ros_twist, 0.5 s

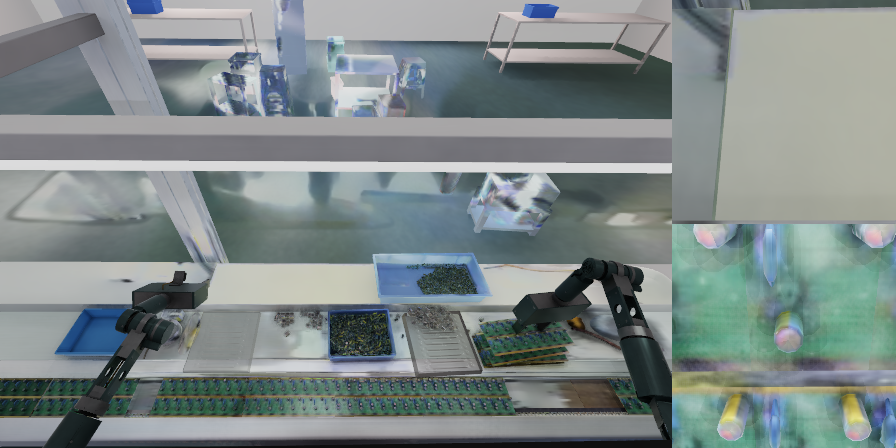R 490 -573 96, 1 1 -100, 11 -99 -1, 66. L 607 416 152, 75 2 -66, 0 -100 -3, 80. Base. Camera 106 -2 893, 71 -2 -70, -1 -100 1

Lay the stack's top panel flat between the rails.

right_twist: {linear: {x: -0.181, y: -0.103, z: -0.046}, angular: {x: 0.05, y: -0.16, z: -0.20}}
right_gripper: {position: 0.055}
left_twist: {linear: {x: 0.000, y: 0.001, z: 0.000}, angular: {x: 0.00, y: 0.00, z: 0.00}}
left_gripper: {position: 0.080}
cmd_vel: {linear: {x: 0.000, y: 0.000}, angular: {z: 0.000}}
